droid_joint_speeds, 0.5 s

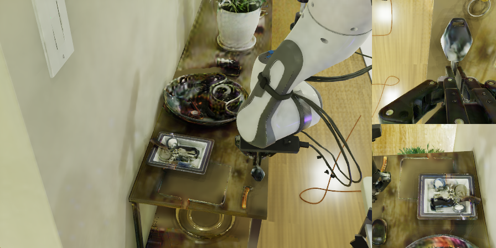R joints -14 33 -20 -134 23 169 31, 398 -336 33, 1 -14 -99, 100 9 -1, 8. Camera 448 501 803, 13 -77 -62, -99 -17 0

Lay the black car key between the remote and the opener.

[0.00, 0.01, 0.01, 0.01, 0.00, 0.00, 0.00, 1.00]
